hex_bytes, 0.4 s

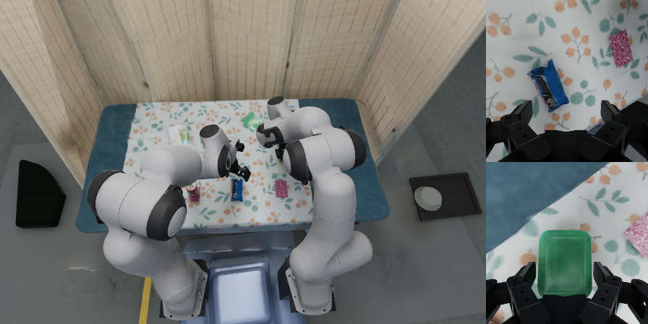R 226 1203 714, 27 94 -21, -60 0 -80, 71. L -18 1116 547, 27 96 -6, 89 -28 -35, 85. Camera 1264, 1 87 49, 100 -1 0

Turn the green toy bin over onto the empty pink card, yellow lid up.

7FB7FC7FE8008008008828DD88C79F6A58AFA1B000
